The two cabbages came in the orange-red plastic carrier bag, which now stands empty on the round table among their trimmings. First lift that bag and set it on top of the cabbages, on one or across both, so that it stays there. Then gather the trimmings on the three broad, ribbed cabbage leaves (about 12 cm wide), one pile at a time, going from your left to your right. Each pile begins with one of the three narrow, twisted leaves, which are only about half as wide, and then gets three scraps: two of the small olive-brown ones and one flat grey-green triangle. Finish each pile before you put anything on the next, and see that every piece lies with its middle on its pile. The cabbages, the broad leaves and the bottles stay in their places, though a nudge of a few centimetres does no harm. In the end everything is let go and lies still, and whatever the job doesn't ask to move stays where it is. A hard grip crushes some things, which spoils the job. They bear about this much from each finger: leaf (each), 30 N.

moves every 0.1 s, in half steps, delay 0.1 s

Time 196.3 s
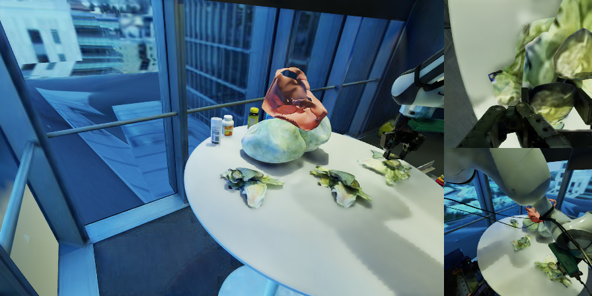C529 R670602425500600499400501509055e648477325

R503500503503500501513
R503498503503500501511
R503498503
R501488502
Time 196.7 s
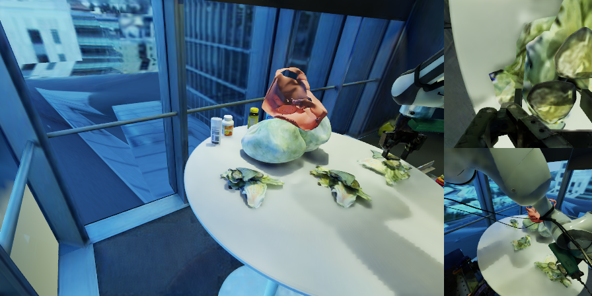C529 R670602425500600499400501509067e648477325

R499480503
R500478521500500500509
R502476539500500500509
R506482555500506500506
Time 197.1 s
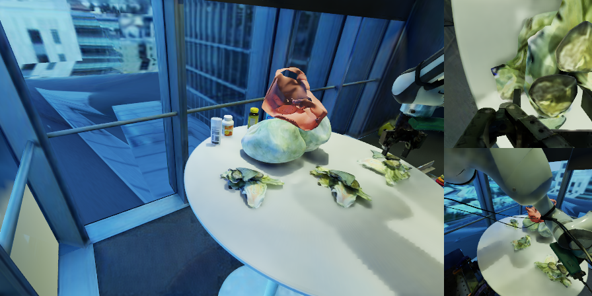C529 R671599429500600501400500510076e649478326

R511492564498514501500
R515508569497526499500
R514518571496534499500
R508520554497526499500
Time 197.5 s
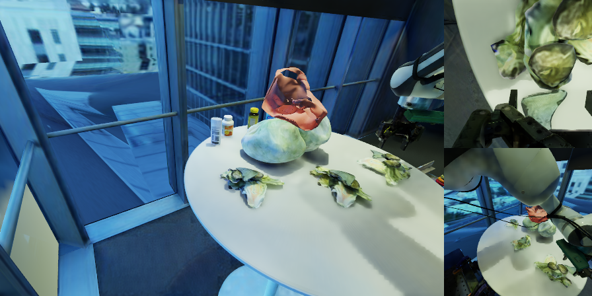C529 R673597437500600501402500519076e651483328

R504530547497526499500
R504534539497526499500
R502534535498528501500
R503526529498520501500
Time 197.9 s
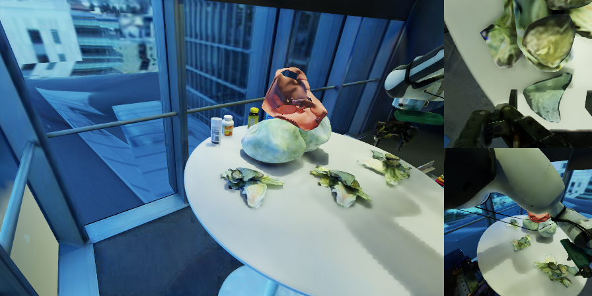C529 R673601442500600501405500532076e653491332

R504524520498516501500
R502520514497514499500
R501520510497512499500
R500518508497512499500
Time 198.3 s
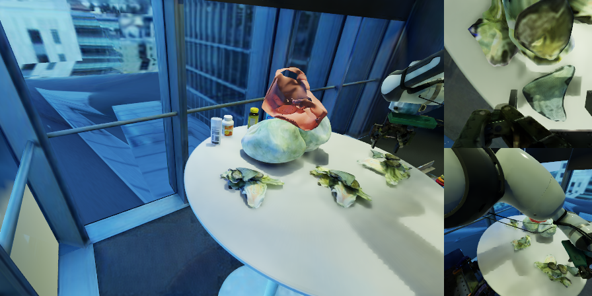C529 R674605445500600501408500538076e653497334

R500518506497510499500
R501518504498508501500
R501516504
R501510502
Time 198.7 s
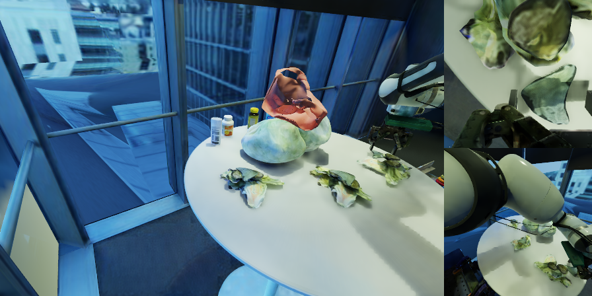C529 R674608445500600500409500541076e654499335

R501506502
hold
hold
hold
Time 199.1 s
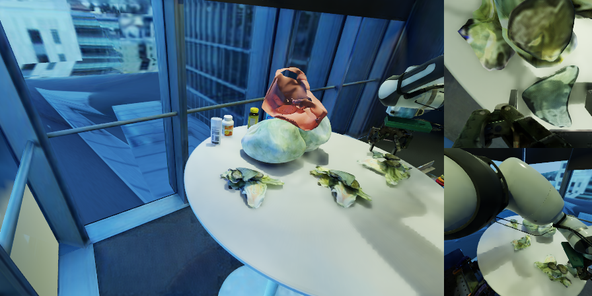C529 R674609445500600500409500542076e654500335

hold
hold
hold
hold
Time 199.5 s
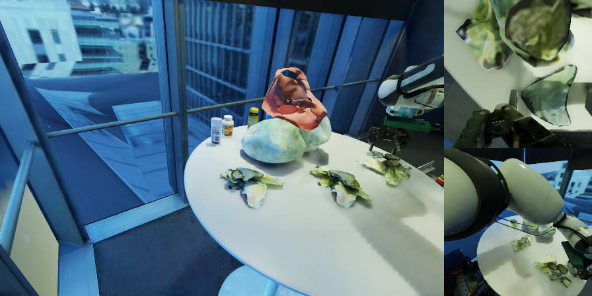C529 R674609445500600500409500542076e654501335

hold
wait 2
R501504504
R502508508
R504508507
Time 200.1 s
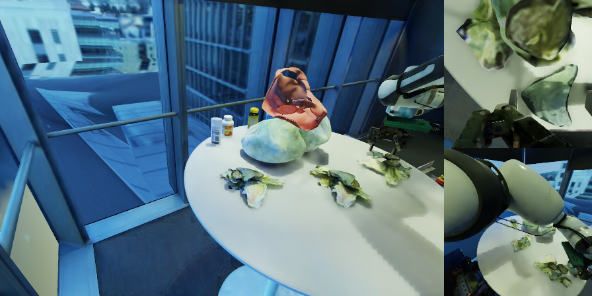C529 R674609446500600500409500542076e654502335

R504514505
R501516504
R499516503
R499516503
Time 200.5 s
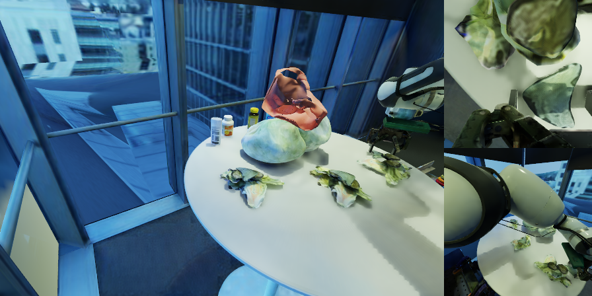C529 R674611446500600499409500542076e654503335

R499510503
R499506504
R499502504
R499500504
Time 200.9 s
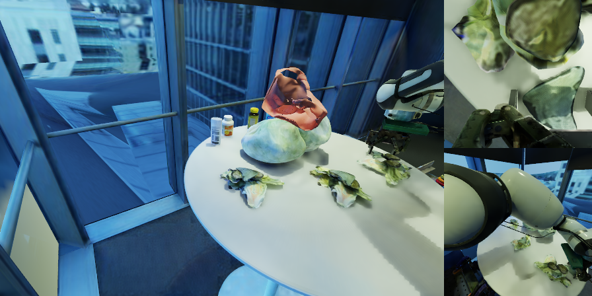C529 R674612446500600499409501542076e655504336

R499500504
R499500504
hold
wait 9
R500500500499500498487
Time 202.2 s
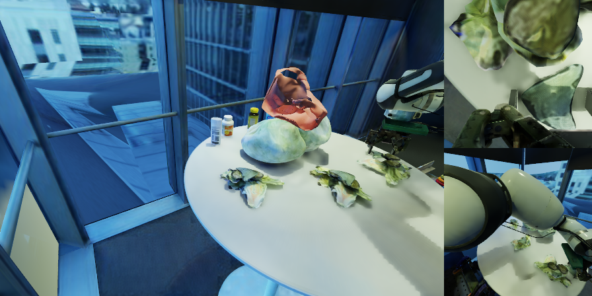C529 R674612446500600500410500543076e655505336

R500500500499500498487
R500500500499498498490
R500504494
R500504494
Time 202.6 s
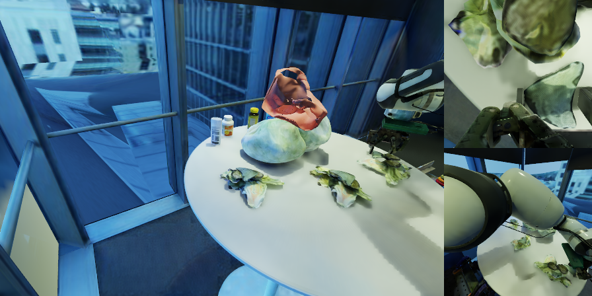C529 R674612447500600500410500543063e655505336

R500504494
R500504494
R500504494
R500504494
R500504494
R500502494
R500502494
R500502494
R500502494
R500490494
R500480494
R499452490
R500422485
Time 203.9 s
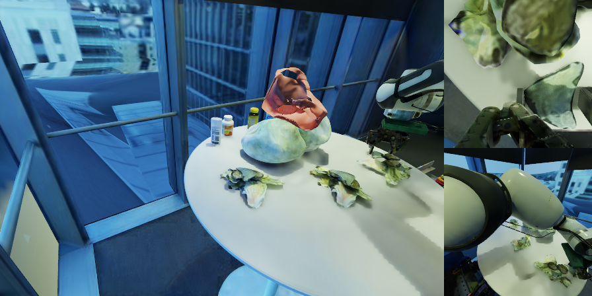C529 R674612447500600500409500542063e654503335

R493392456
R487370424
R480388395
R476416380
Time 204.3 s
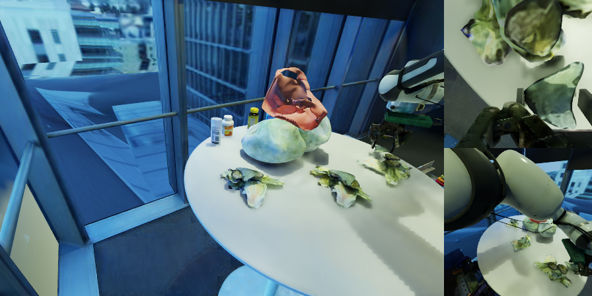C529 R672600443501600500409501542063e651494332

R478448381
R484472388
R491484402
R496486418
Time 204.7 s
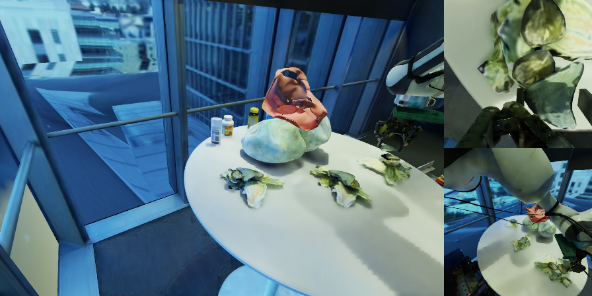C529 R668597430501600499409501542063e647480326

R499482435
R499482448
R500482460
R502484466
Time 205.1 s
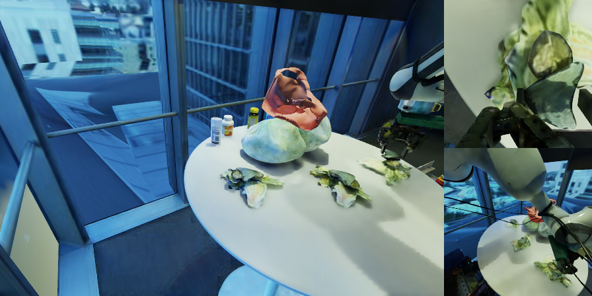C529 R667598423501600498409501542063e645475323

R504486472
R503486476
R502486480
R502488485
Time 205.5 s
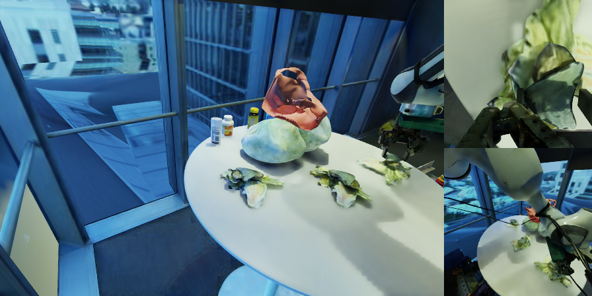C529 R667600421501600498409502542063e645474322

R503484489
R501480491
R503478495
R503478495
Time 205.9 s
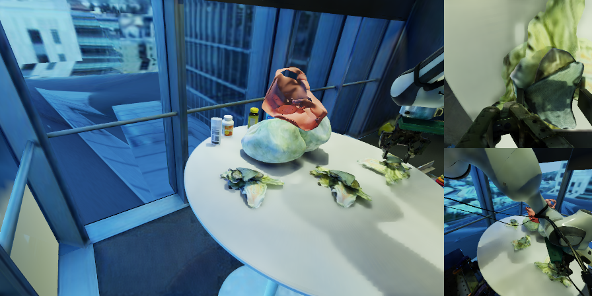C529 R667601420502600498409502542063e644473322

R501476496
R501476496
R500478494
R500484494
R501490496
